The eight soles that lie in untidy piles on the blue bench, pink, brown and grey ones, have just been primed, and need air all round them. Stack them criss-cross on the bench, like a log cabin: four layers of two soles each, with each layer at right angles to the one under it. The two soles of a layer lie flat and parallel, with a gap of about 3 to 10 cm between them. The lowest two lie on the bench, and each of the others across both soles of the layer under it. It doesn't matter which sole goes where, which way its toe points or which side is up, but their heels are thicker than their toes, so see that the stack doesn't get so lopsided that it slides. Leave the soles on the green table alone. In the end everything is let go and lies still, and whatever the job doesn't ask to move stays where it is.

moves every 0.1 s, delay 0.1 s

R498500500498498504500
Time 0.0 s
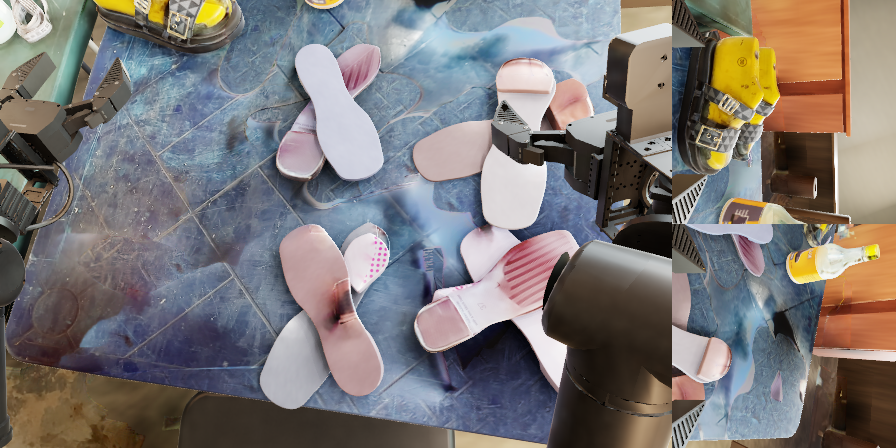C570 R543630332484557580598499521108e533624212 L397634364517526595598501483108e380630218

R495500499496495507500
R495498499493493510500
R493498499491491512500
R493497499491491511500
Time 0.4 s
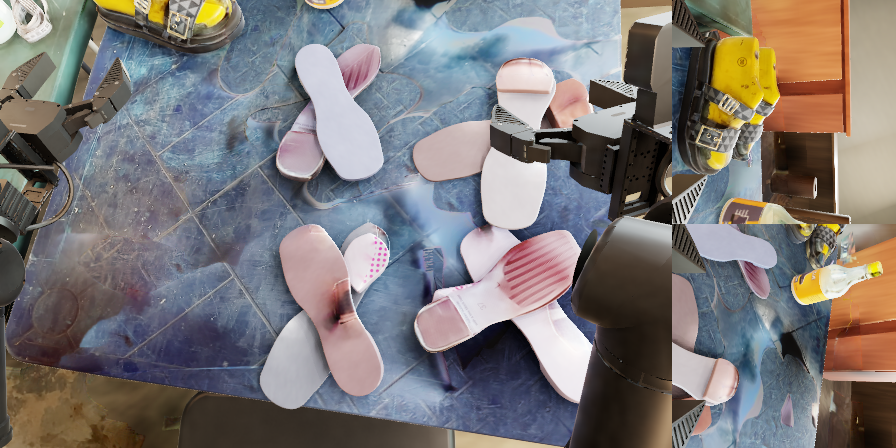C570 R539630331466562571594516531108e539621217 L397634364517526595598501483108e380630218

R492498497490491510500
R489499495489489509500
R488499494488488507500
R487501492486488505500
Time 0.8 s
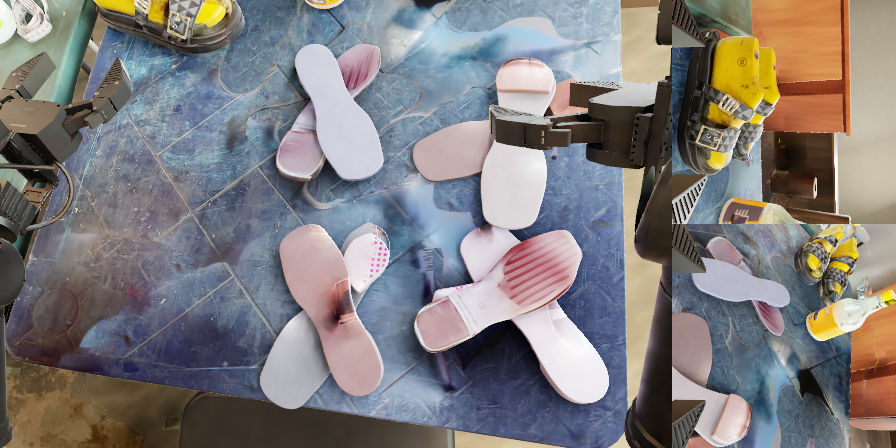C570 R533630328447566553584534541108e552612225 L397634364517526595598501483108e380630218

R485502490485489503500
R487502486485490499500e551441512
R482502481483488497500e543439519
R481502477482487494500e535437526
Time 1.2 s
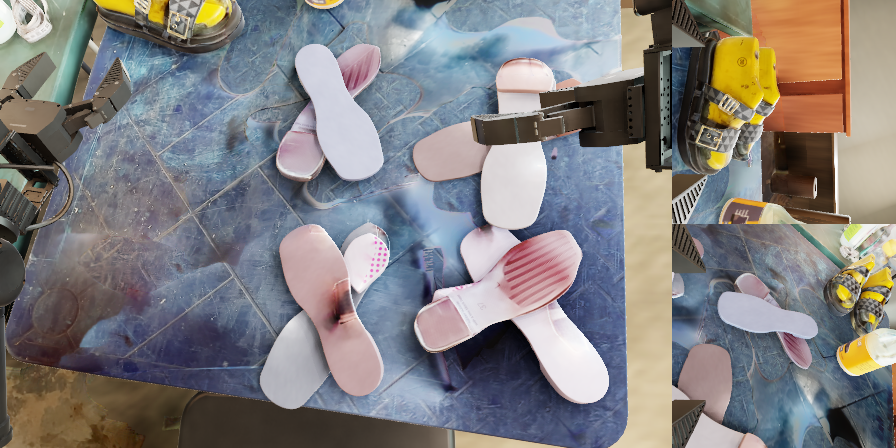C570 R525632323438572530576545547108e566596231 L397634364517526595598501483108e380630218

R484504478483488492500e523443529
R485505480486489490500
R483505480487490488500
R482505478488491487500
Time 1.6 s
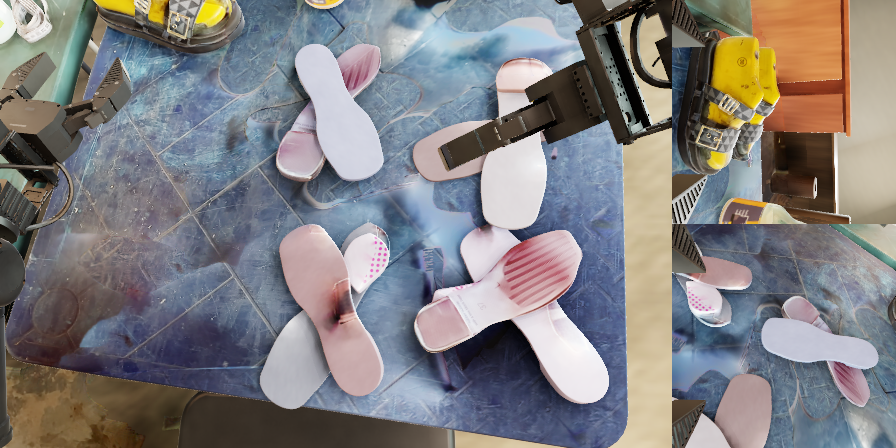C570 R516634312446584503574546550108e573576243 L397634364517526595598501483108e380630218

R484504478489492486500
R483506476490493485500
R482507476491493485500
R490504486495495491500
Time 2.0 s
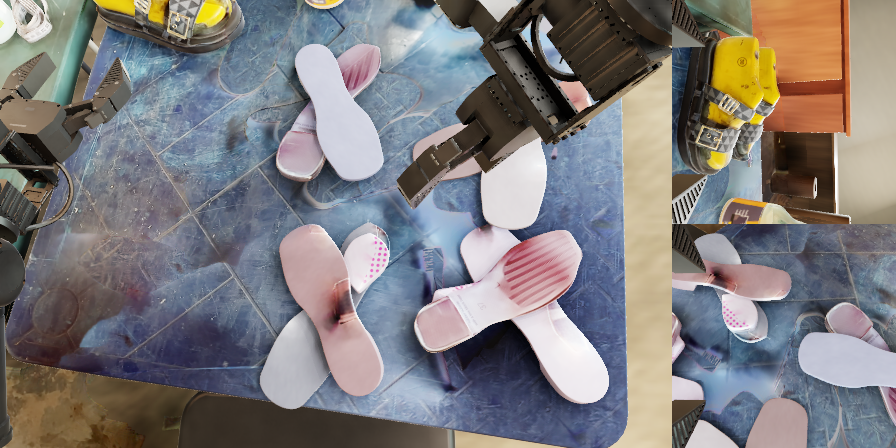C570 R509637302465592485577538551108e569563254 L397634364517526595598501483108e380630218

R490505485495497490500
R486507478494498487500e488476519
R487508479495497489500e489478516
R491508479497497488500
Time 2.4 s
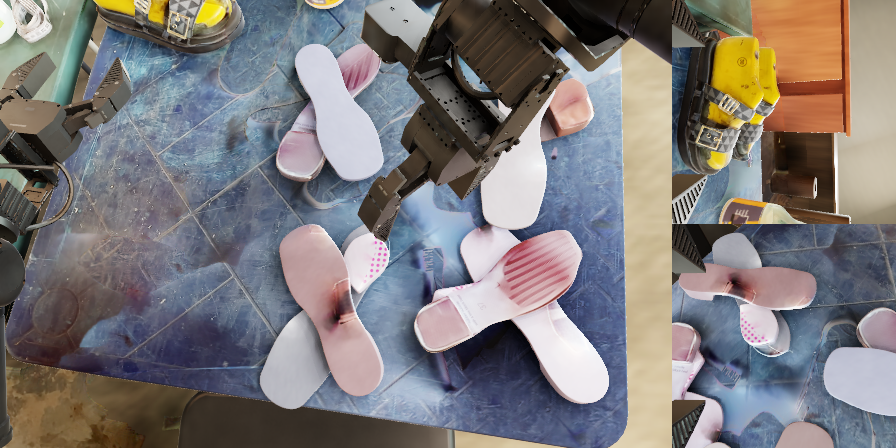C570 R503640294479595477580530552108e564557261 L397634364517526595598501483108e380630218

R486508475497498487500
R485509472496497488500
R487510473498499489500
R485511471500500489500
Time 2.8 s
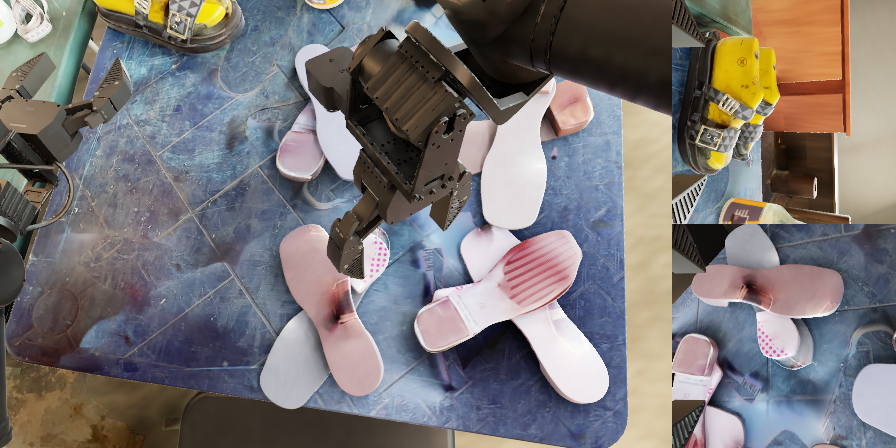C570 R498643285496597475584517552108e559552266 L397634364517526595598501483108e380630218

R484511467500500489500
R490507478499499493500e489492510
R490507478501500494500e493494506
R489509476505503493500
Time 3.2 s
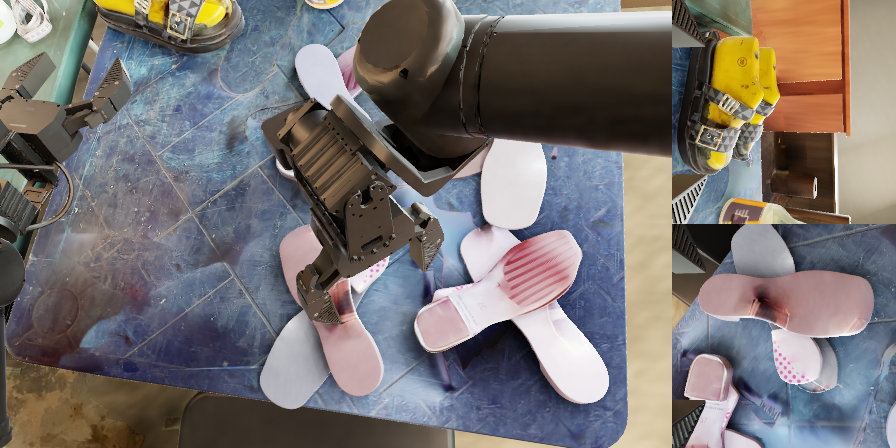C570 R493647275507597477586506550108e556551270 L397634364517526595598501483108e380630218

R486511467504502494500
R491508476503501495500
R493507481503500497500
R494507484505501499500
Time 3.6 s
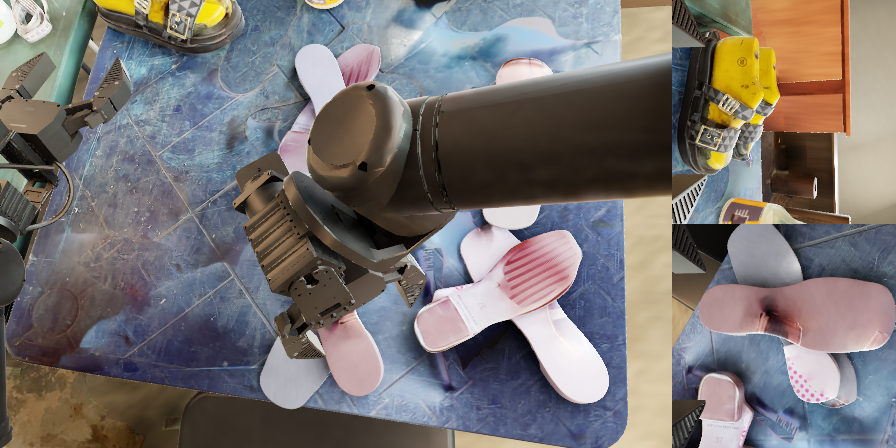C570 R489650266513598483588496547108e554553271 L397634364517526595598501483108e380630218

R494507482504501499500
R496505485503501499500
R496504488503501499500e496498503
R497504491e495496504
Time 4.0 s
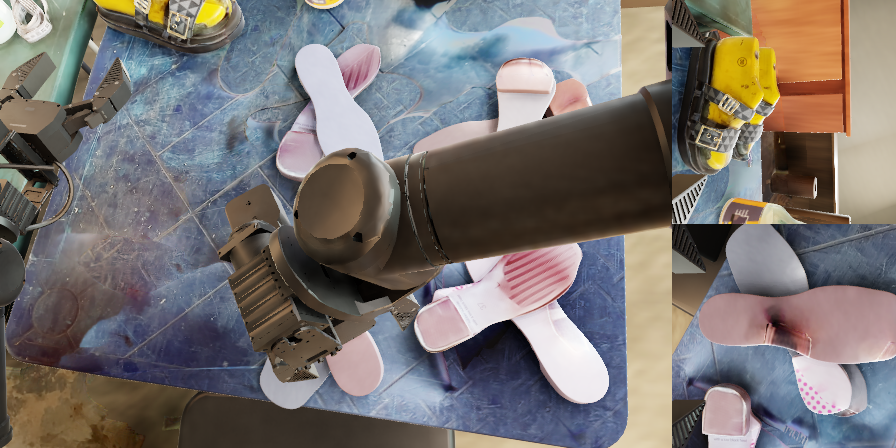C570 R487653260514598488589493545108e553555271 L397634364517526595598501483108e380630218

R498503493502500499500
R498502494503501500500
R498502492502501500500
R498503492502501499500e494496504
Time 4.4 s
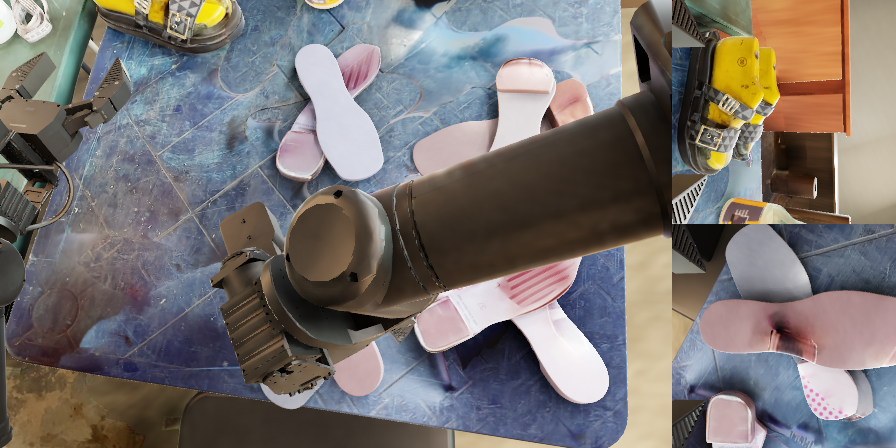C570 R486654258514599491590491543108e552554272 L397634364517526595598501483108e380630218

R499502495e494495505
hold
hold
hold
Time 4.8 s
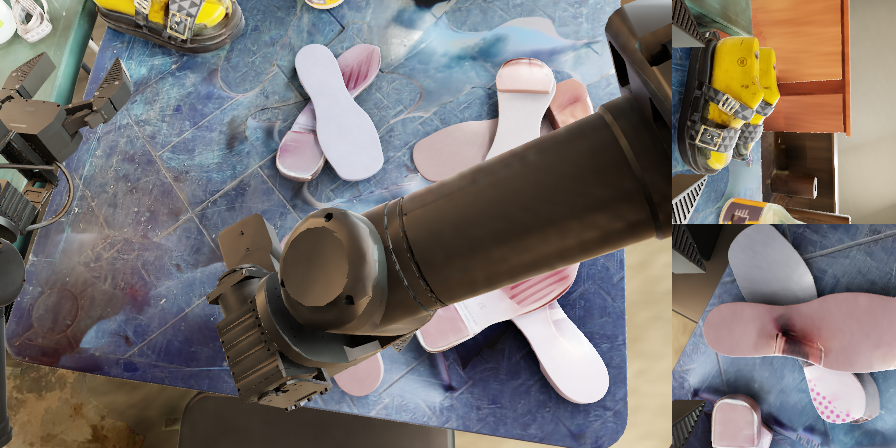C570 R486654256515599492590490543108e550554273 L397634364517526595598501483108e380630218

hold
R498512504
R497522506500499501500
R499518503
R500515500
R499517500
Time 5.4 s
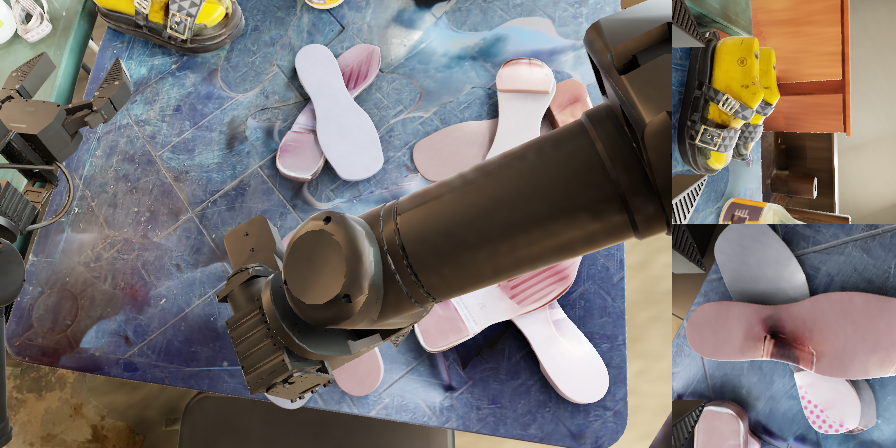C570 R485661258514599493589491544108e549557274 L397634364517526595598501483108e380630218

R500517499
R501513500
R500511500499500501500
R500509500
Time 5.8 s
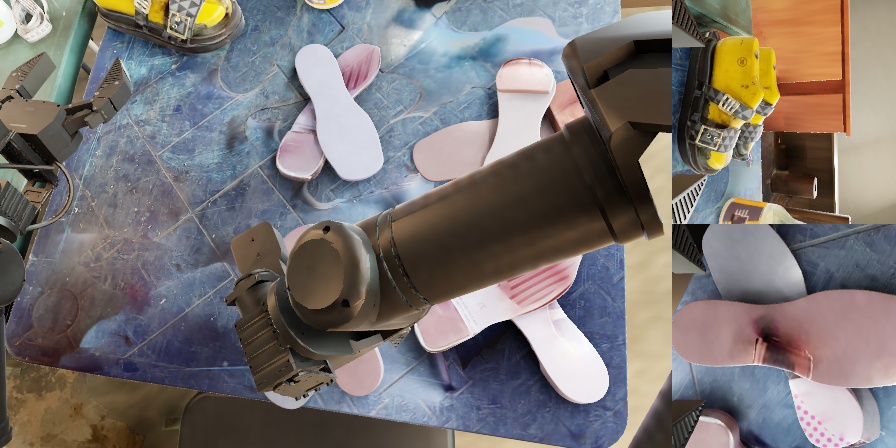C570 R485667258513599492589491544108e547560275 L397634364517526595598501483108e380630218

R501508500
R500508500
R500508500
R500507500
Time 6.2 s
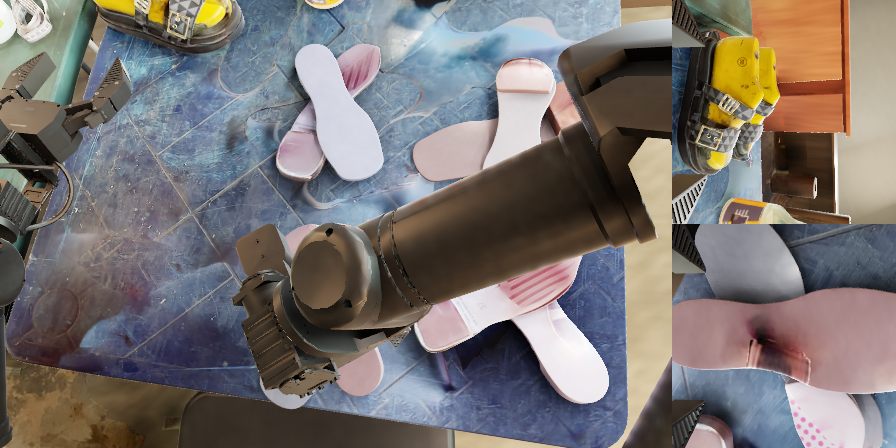C570 R485669259513599492589492544108e547561275 L397634364517526595598501483108e380630218

R500504500
hold
hold
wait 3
R501501499500500500460
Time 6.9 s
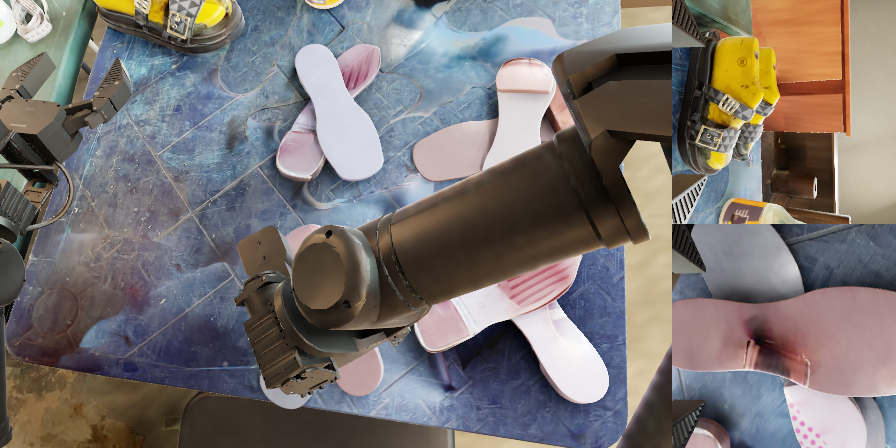C570 R485670259513599492589492544108e547562275 L397634364517526595598501483108e380630218

R501501499500500500460
R501501499500501500460
R500500500500501500460
R500500499500500500460
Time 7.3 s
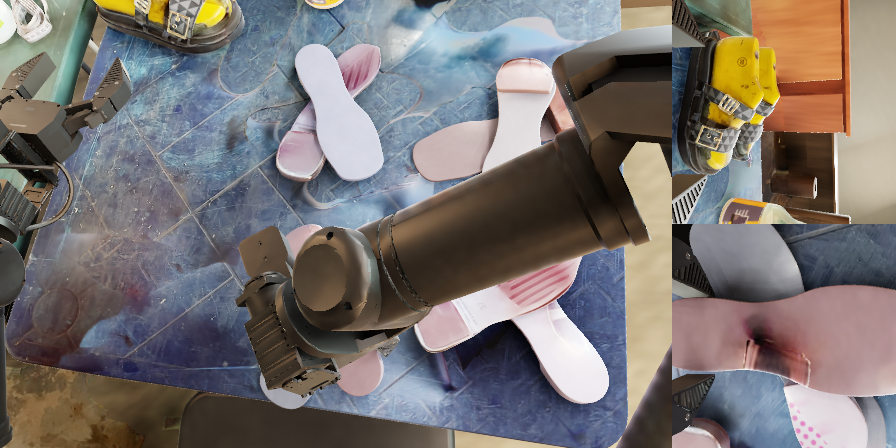C570 R485671259513599492590492544066e547562275 L397634364517526595598501483108e380630218

R500500499500500500460
R501500499500500500460
R500500499500500500460
R500489499
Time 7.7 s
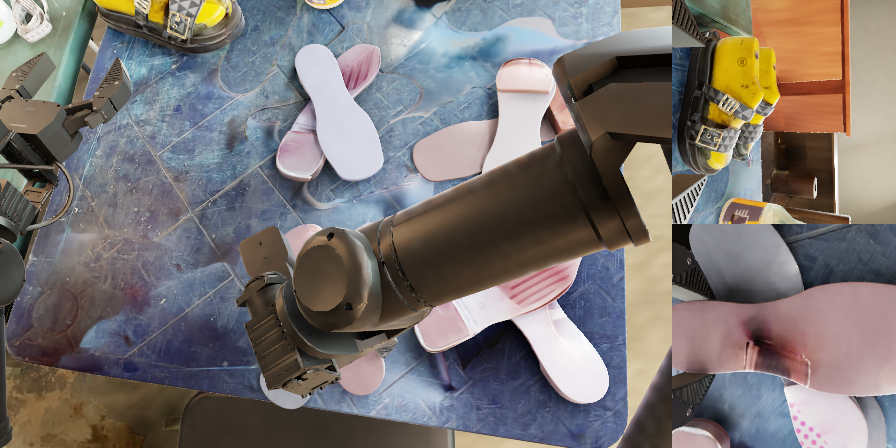C570 R485671259513599492590492544066e547561274 L397634364517526595598501483108e380630218

R500478499
R499466503
R499460504
R499475504
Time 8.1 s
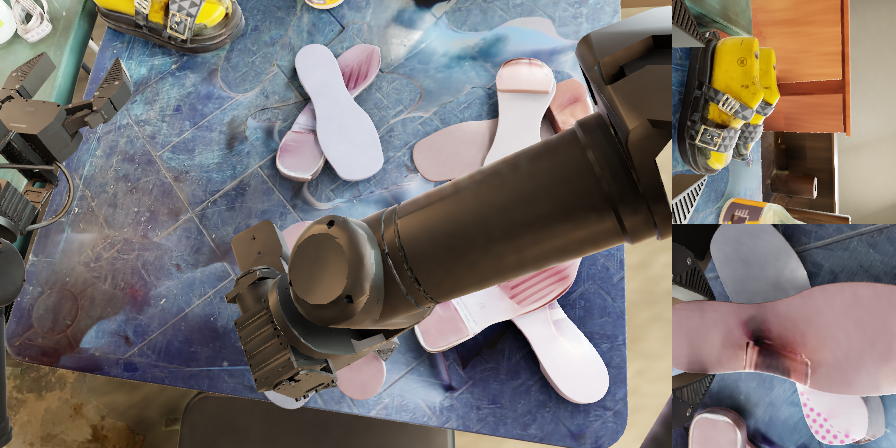C570 R485659257514599491590492543066e549558274 L397634364517526595598501483108e380630218

R499491504
R500499501
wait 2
R491499504500505500490
R482499508499510500490
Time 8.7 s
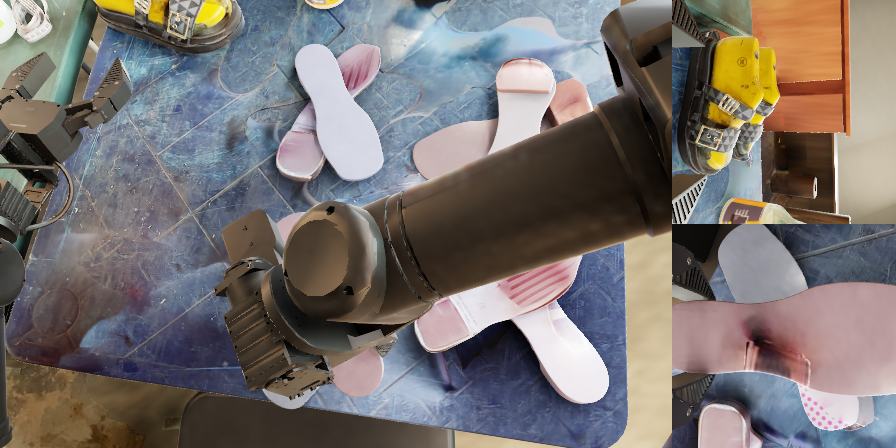C570 R484657258513599491591492541066e549556274 L397634364517526595598501483108e380630218

R478505504503514500490
R479511497508516500490
R478512490507516501490
R477510490506517501490
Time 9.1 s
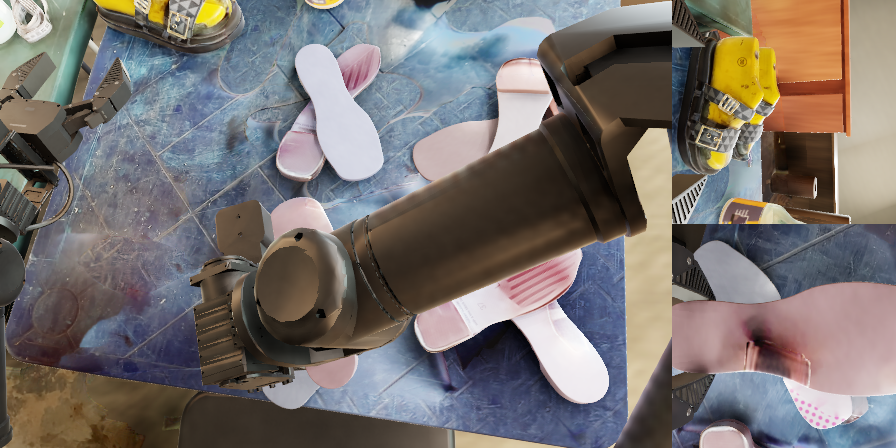C570 R475660260511599497598490518066e543561277 L397634364517526595598501483108e380630218

R473505498505518501490e469515512
R468502501503518502490e464510514
R467499510503517501490
R466498513501517501490
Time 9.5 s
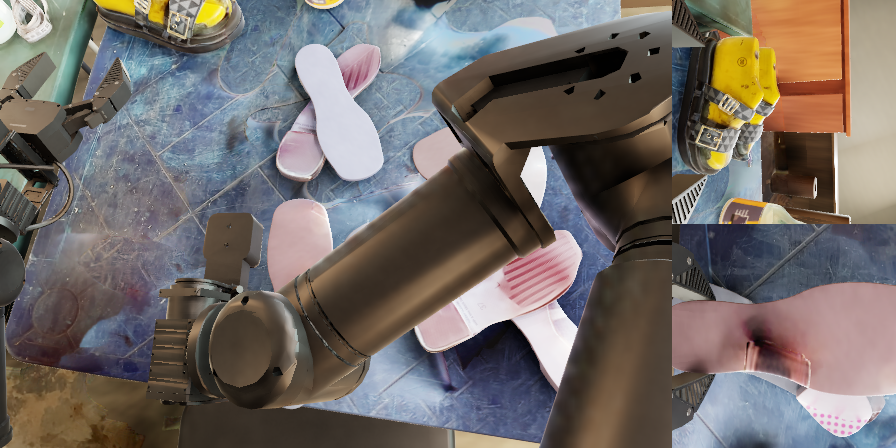C570 R464661261510600500599490490066e532567280 L397634364517526595598501483108e380630218

R475498510500511502490
R476496512498510503490e485502504
R473495517497513503490e484504503
R471494521499513503490
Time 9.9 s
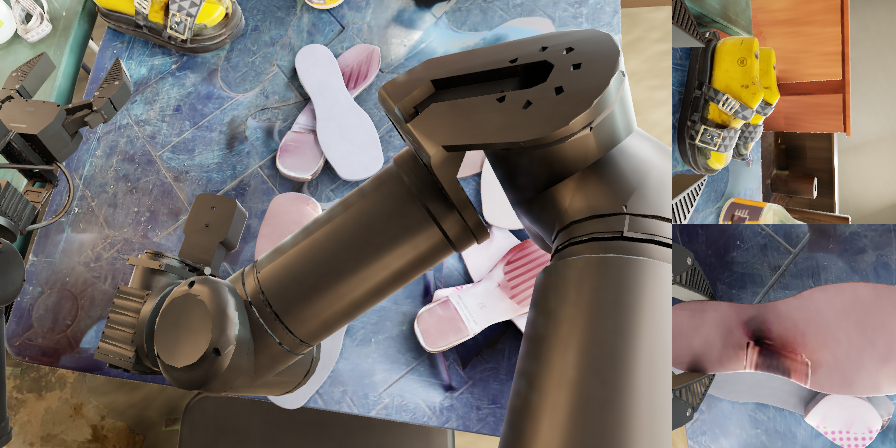C570 R453660266507600497596493473066e525571281 L397634364517526595598501483108e380630218

R472497519496512503490
R470499519493512504490
R473500520494511505490
R475505518492511506490e496526491
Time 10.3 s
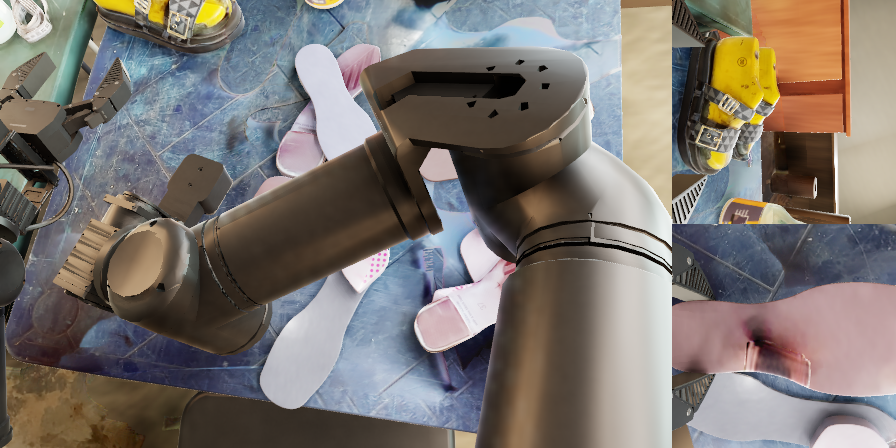C570 R442659273501599488591494458066e520576281 L397634364517526595598501483108e380630218

R477510517491510506490e497531489
R481511514491509505490
R489513507494507503490
R494514504498505502490
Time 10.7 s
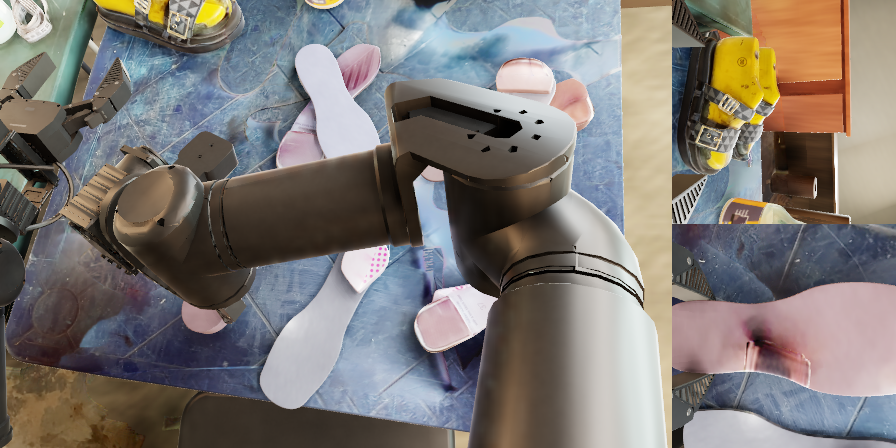C570 R435663279492597478585495448066e519584278 L397634364517526595598501483108e380630218

R497514501499503501490e499519491
R497511501499502501490e498518491
R497510499498502501490
R498508501499502501490
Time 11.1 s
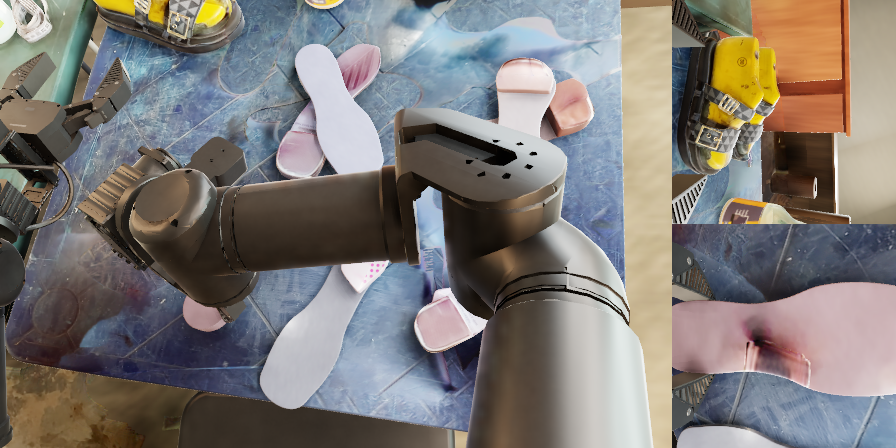C570 R434668279491597477583495445066e518589275 L397634364517526595598501483108e380630218

R497507502
R498507501499502500490
R498507501
R498505501e499509495
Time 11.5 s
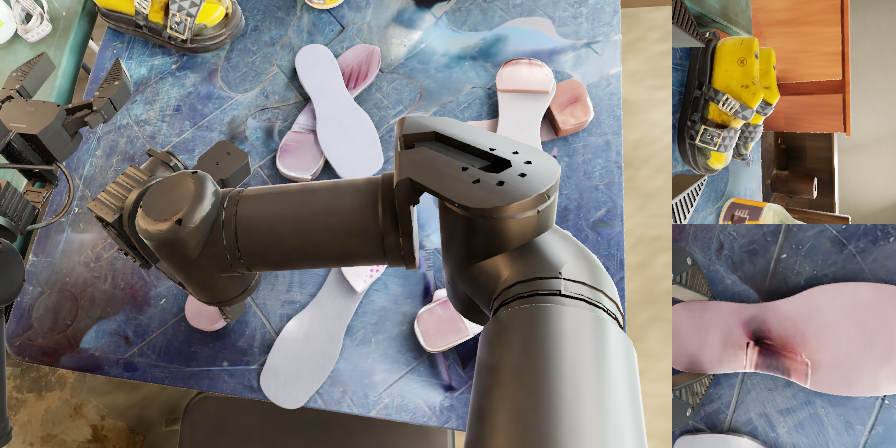C570 R433671279490597476582495443066e518591274 L397634364517526595598501483108e380630218

R499502500e500507495
R498501499
hold
hold
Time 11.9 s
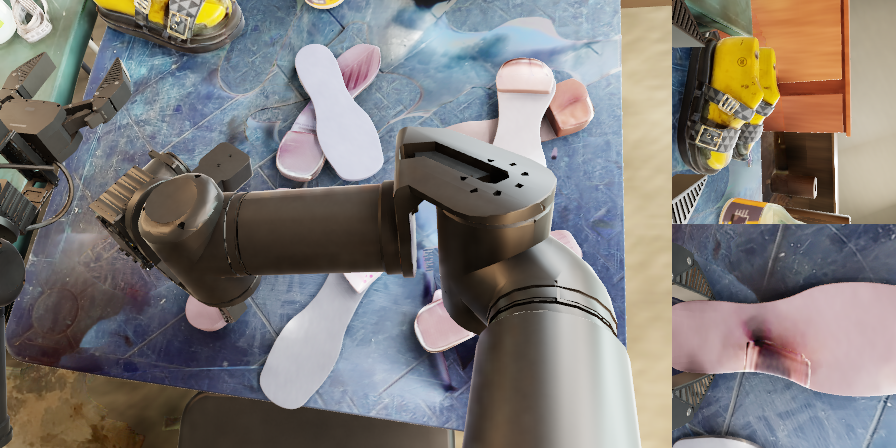C570 R433671279490597476582495443066e517592273 L397634364517526595598501483108e380630218

R500500500500501501540
R500500500500501501540
R500500500500500500539
R500500500500500500522
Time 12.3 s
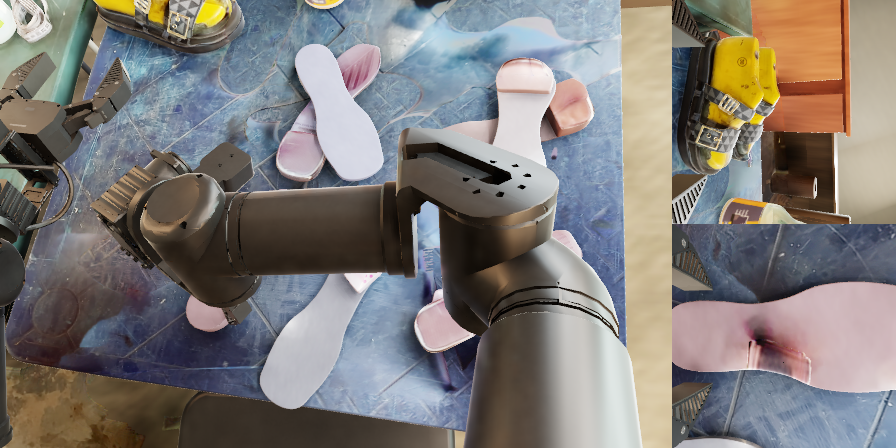C570 R433671279489596476582495443100e518593273 L397634364517526595598501483108e380630218

R500500500500500500508
hold
hold
hold
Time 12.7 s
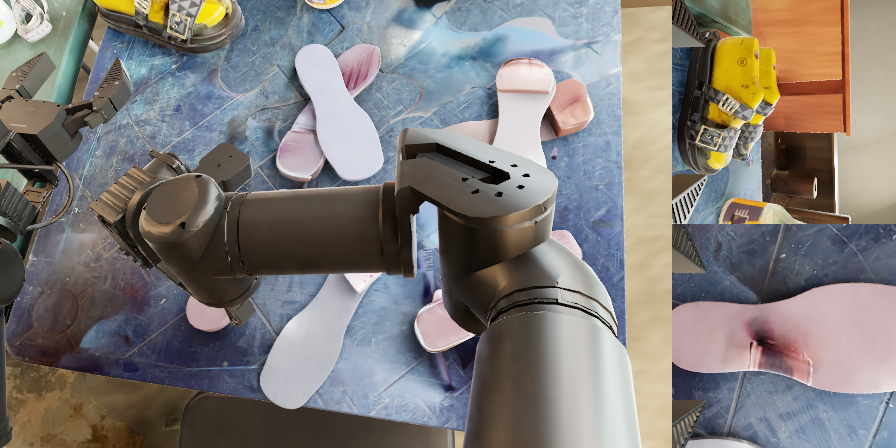C570 R433671279489596476582495443108e518591274 L397634364517526595598501483108e380630218

hold
R501487502501499500500
R502474504502498499500
R507468521506492498500
R513470536510487497500
R517481542511489496500
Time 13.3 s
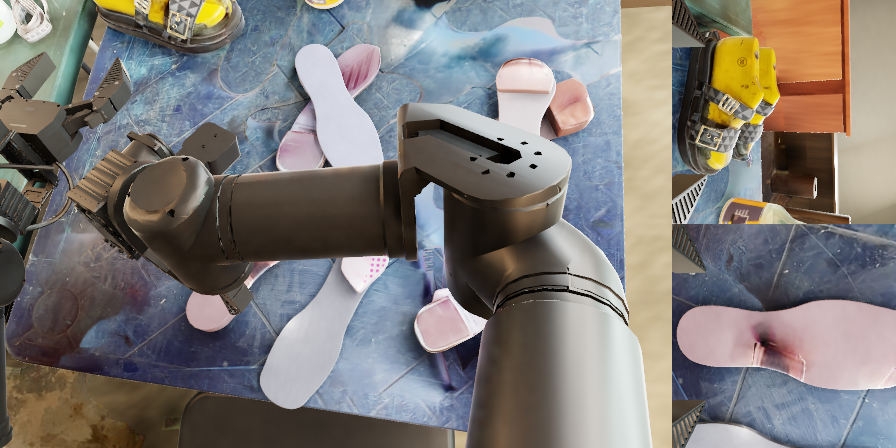C570 R436660286494598482588497452108e519586276 L397634364517526595598501483108e380630218

R516491539510491497500
R515497533508491497500
R515498534508491498500
R515499536508491498500e505481506
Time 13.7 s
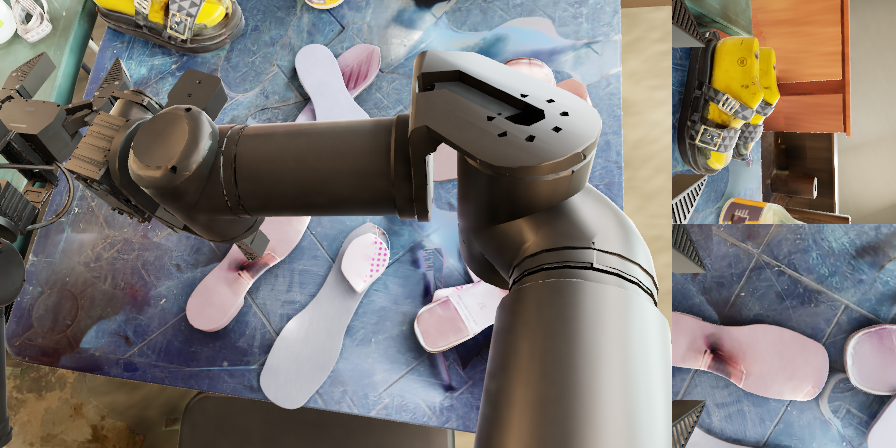C570 R441658300499600494594499465108e521579280 L397634364517526595598501483108e380630218

R516500535508492498500e505482506
R516499535509492498500
R516500535509491499500
R516500534508491499500
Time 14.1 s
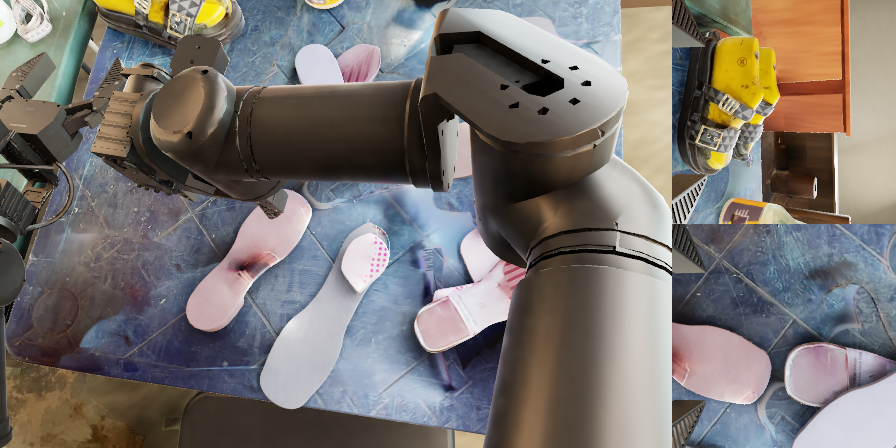C570 R446658314500600506598502478108e523573281 L397634364517526595598501483108e380630218

R516499534508492499500
R515499535508491499500
R515499534508491500500
R516499534508492500500
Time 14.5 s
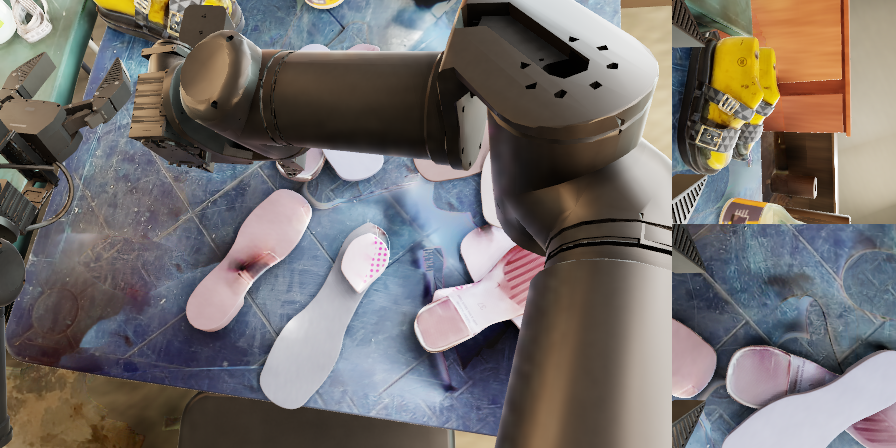C570 R451658328498598518600504492108e525569282 L397634364517526595598501483108e380630218

R517500534509492500500
R516500533508492500500
R516500533508491501500
R516499535508491501500
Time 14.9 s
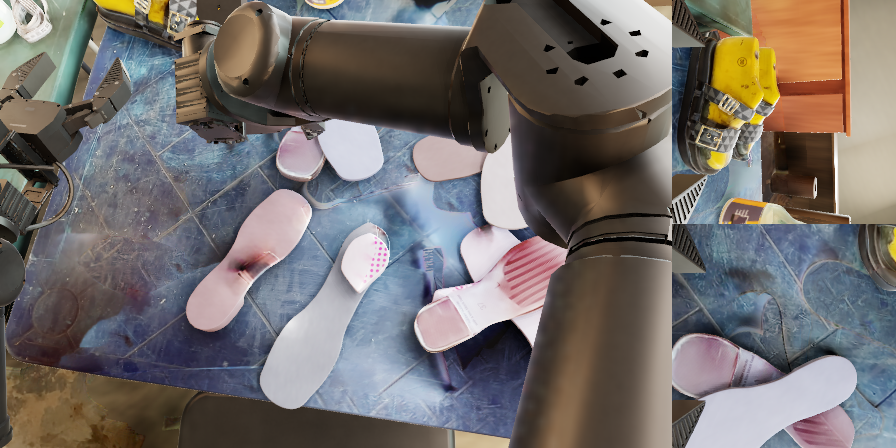C570 R456658342492595529600506506108e528567282 L397634364517526595598501483108e380630218

R518499533508492501500e507501498
R516499533508492502500e507503497
R515501532507492503500
R515502532507492502500
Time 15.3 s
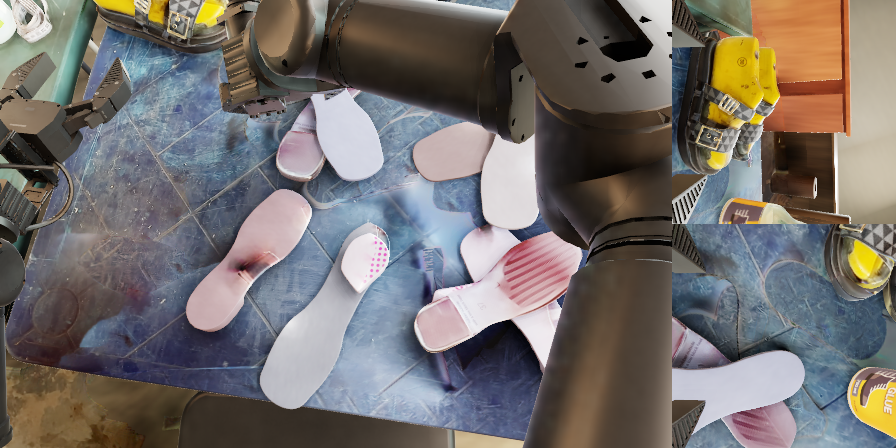C570 R461658355484591538598508520108e530566281 L397634364517526595598501483108e380630218

R517504533507492502500
R516505532507492502500
R515506528507493501500
R510504518504495501500
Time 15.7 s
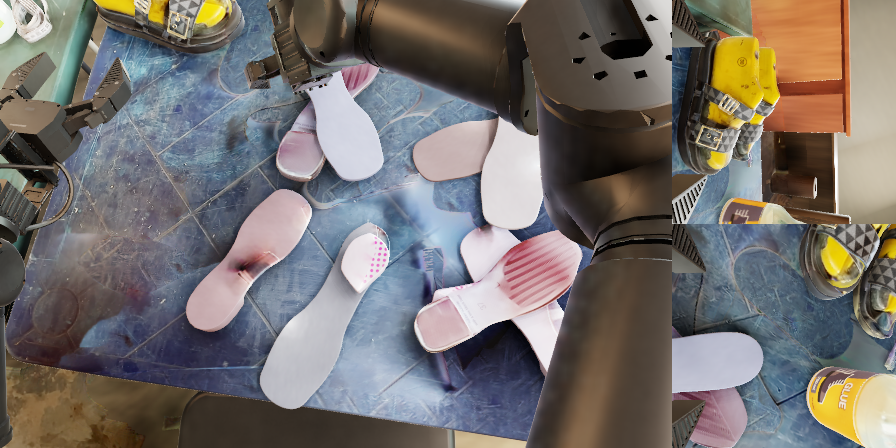C570 R467660368476586545594509533108e530566281 L397634364517526595598501483108e380630218

R505510510502497501500
R503514507502498501500e496513498
R503516505501498500500e496514498
R502514503500499501500
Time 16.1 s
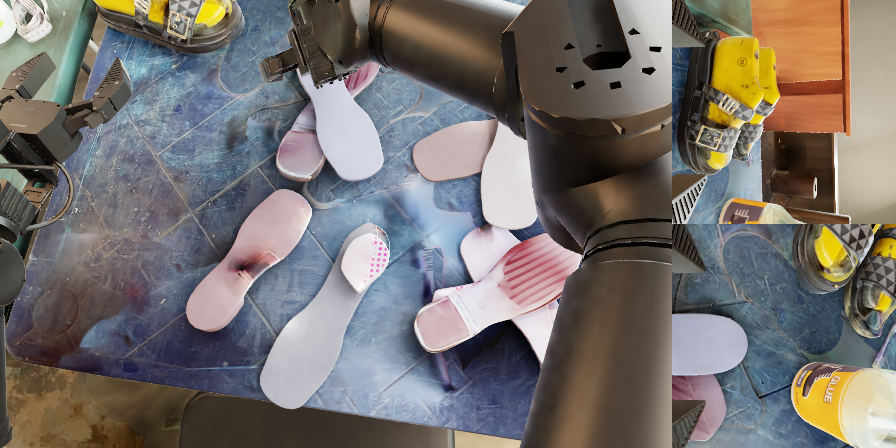C570 R469664372473584547593509537108e529569281 L397634364517526595598501483108e380630218

R500510503501499501500
R500508503
R501508502501499500500
R501507503
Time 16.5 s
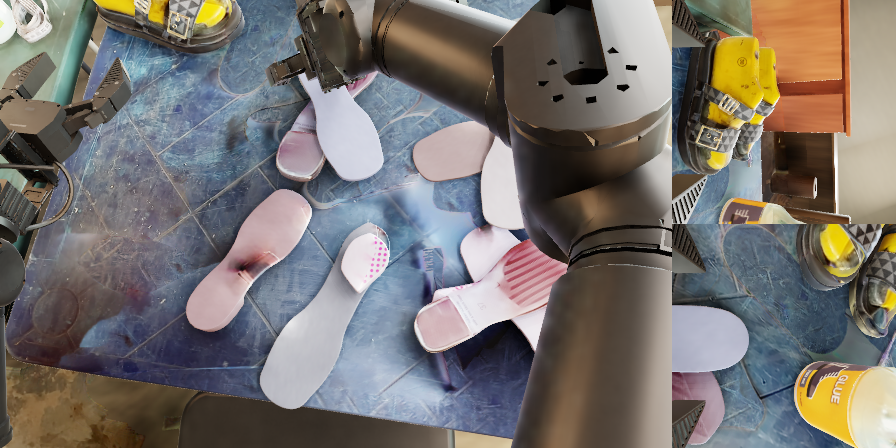C570 R469667374472583548592509538108e528571281 L397634364517526595598501483108e380630218

R501508502500499500500
R500506502
R500504501
hold
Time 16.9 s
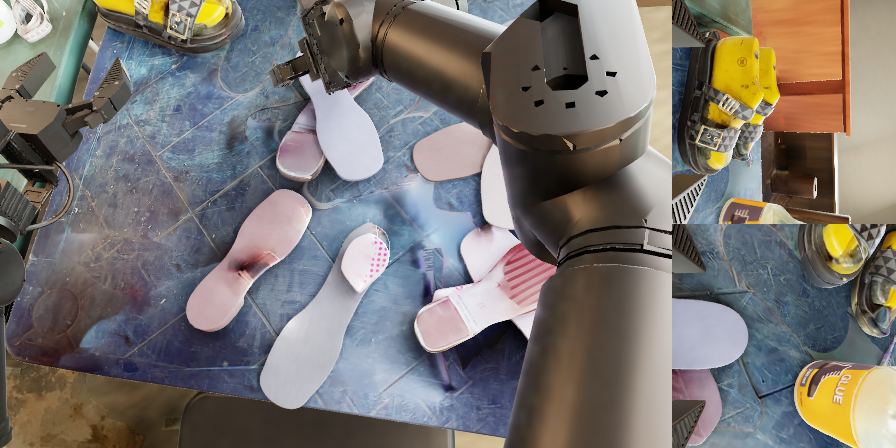C570 R470669375471583548592509539108e527572281 L397634364517526595598501483108e380630218

hold
hold
hold
R500501500501499501460
R500500500501499501460
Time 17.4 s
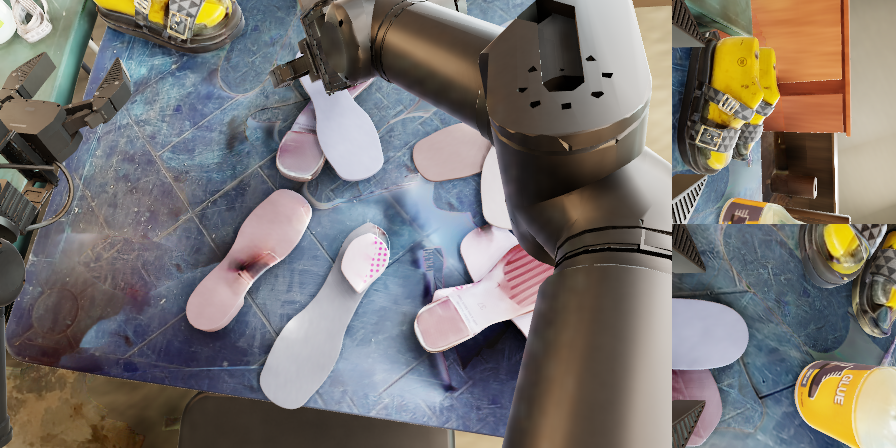C570 R469669375471583548591509540104e527572281 L397634364517526595598501483108e380630218

R501501499500500500460
R499500499500500500460
R499499500500500500460
R500500500500500500460
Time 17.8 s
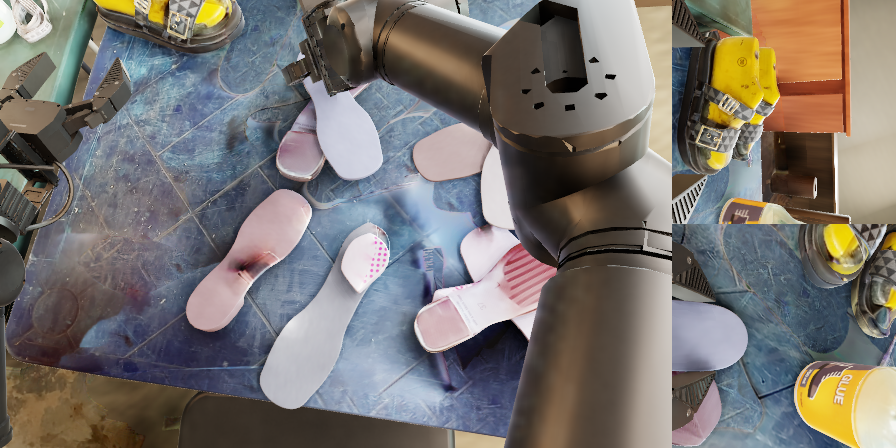C570 R470669375471583548591509540066e527573280 L397634364517526595598501483108e380630218

R500500500500500500460
R500500500500500500460
R500489500
R500478500
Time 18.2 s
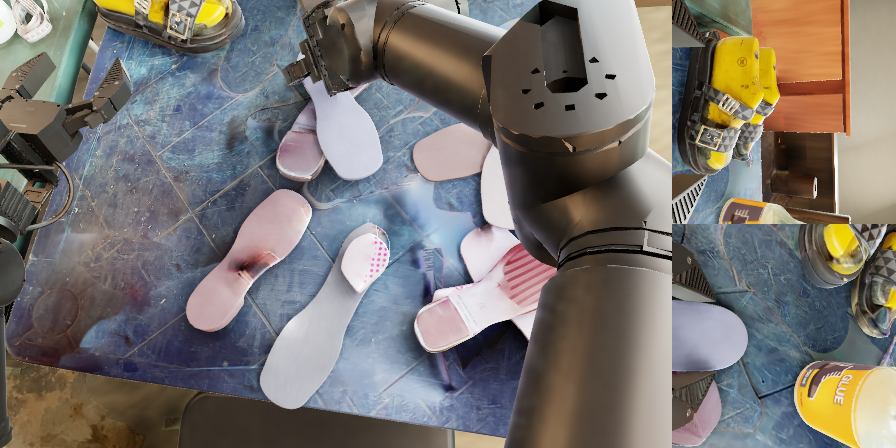C570 R470669374471583547591509540066e528571280 L397634364517526595598501483108e380630218

R500464502
R500457504
R499471504
R499487504
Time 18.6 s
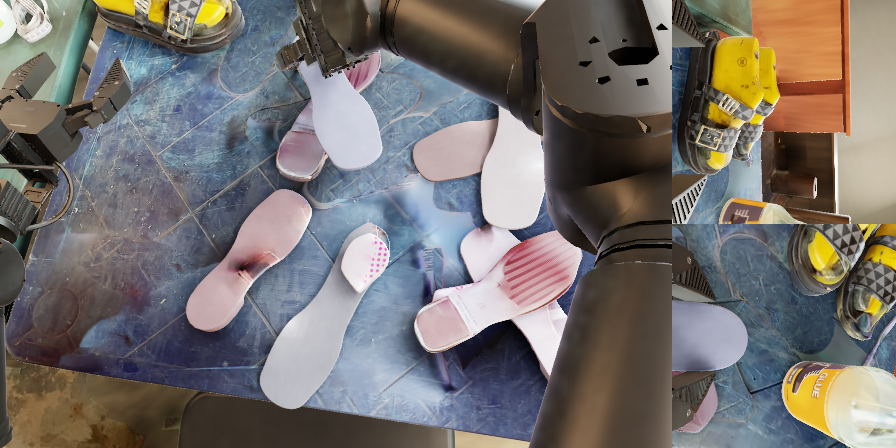C570 R470656375471583548591509540066e532566281 L397634364517526595598501483108e380630218

hold
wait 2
R494500487500498501490
R489500475501495501490
R485500468501494502490
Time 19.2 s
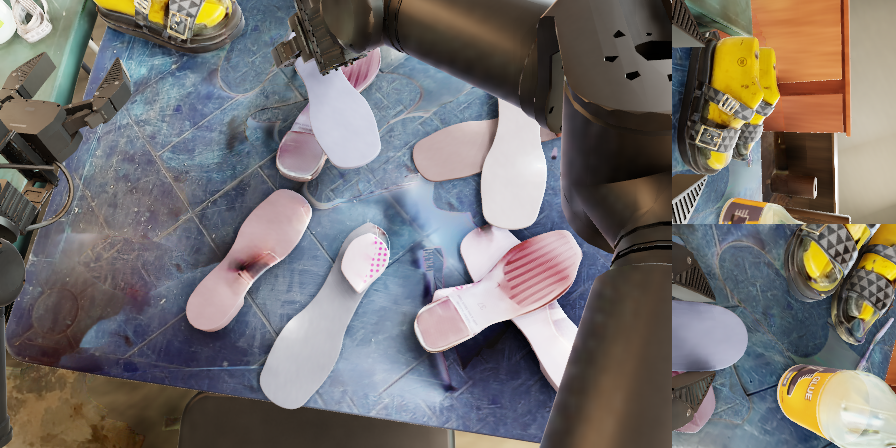C570 R468656370469582547590510543066e536565279 L397634364517526595598501483108e380630218

R485499466501494502490
R484499465501493502490
R490499479500496501490
R491500479500496501490e510508493
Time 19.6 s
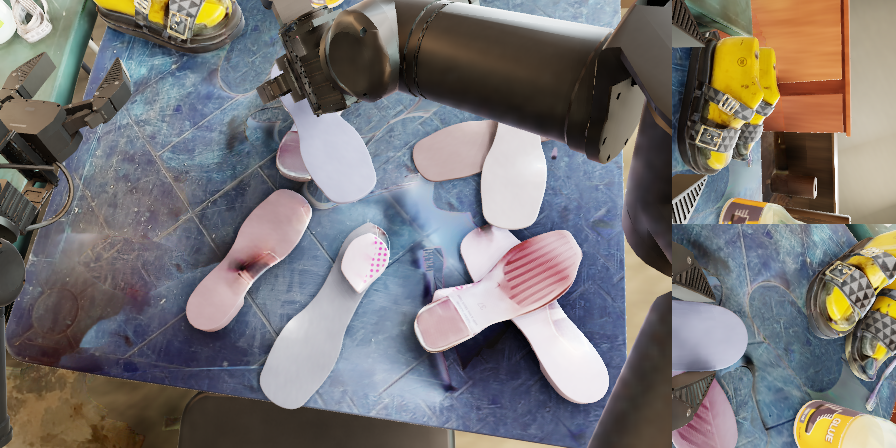C570 R463655357463581545586511550066e543566276 L397634364517526595598501483108e380630218

R488499473501495501490e513510490
R484501465500494502490
R489500478500496502490
R490499480501496501490
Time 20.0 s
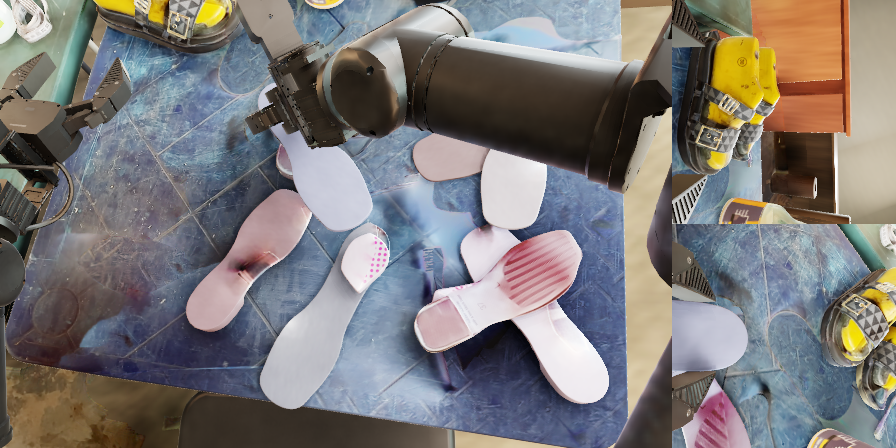C570 R458656346459581543582513555066e548569273 L397634364517526595598501483108e380630218

R488499473501495501490
R484501465500493502490
R491501479500496501490
R491500479501496501490e506509493
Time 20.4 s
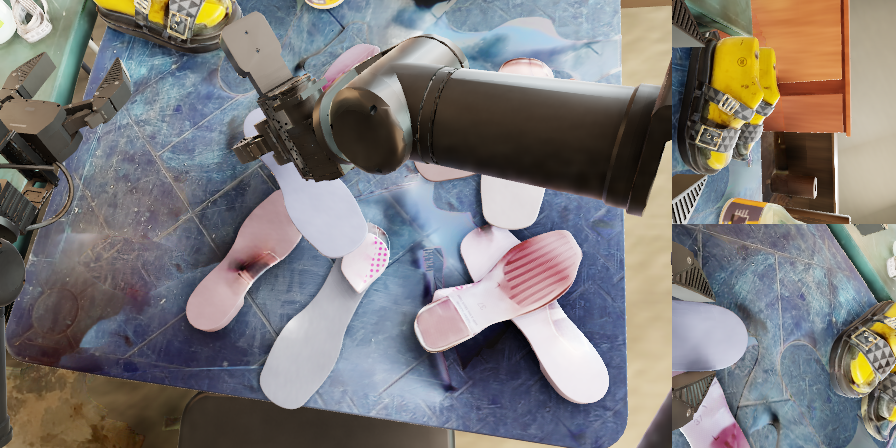C570 R454655336455580540578513561066e551570270 L397634364517526595598501483108e380630218

R487499473501495502490e508510491
R484501464500494502490
R490500478500496501490
R490499479500496502490
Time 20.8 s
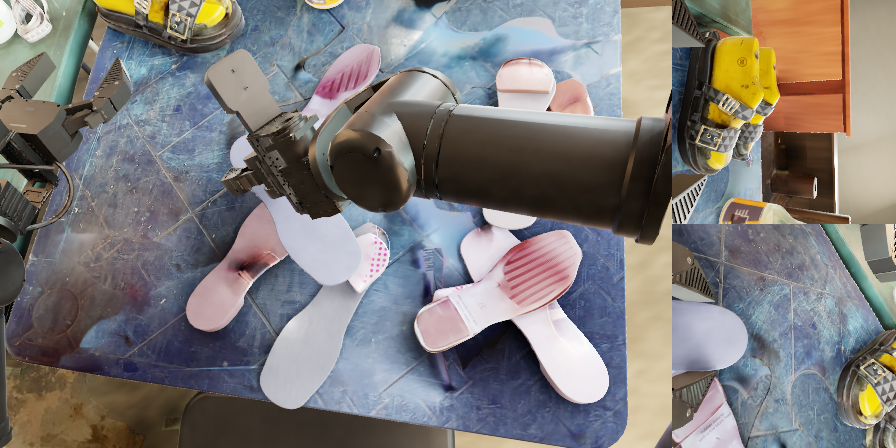C570 R449655325451578538574514566066e553573268 L397634364517526595598501483108e380630218

R488499473501495502490
R485501464500494502490
R490501477500496501490
R491500479500496501490e502509494
